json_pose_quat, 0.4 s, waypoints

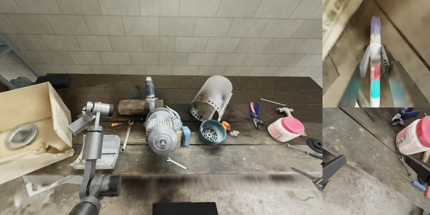R 315 -408 154, 57 -1 -82, 49 -80 36, 92. L 547 634 37, 17 49 -85, 82 -55 -16, 17. Camera 204 208 701, 59 -2 -81, -1 -100 2
{"right": {"position": [0.315, -0.408, 0.154], "rotation": [0.102, 0.904, 0.303, 0.284], "gripper": 0.092}, "left": {"position": [0.547, 0.634, 0.037], "rotation": [0.189, -0.859, -0.433, -0.195], "gripper": 0.017}}

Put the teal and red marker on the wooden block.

{"right": {"position": [0.315, -0.408, 0.153], "rotation": [0.102, 0.904, 0.302, 0.283]}, "left": {"position": [0.585, 0.566, 0.148], "rotation": [0.113, -0.926, -0.282, -0.224], "gripper": 0.000}}
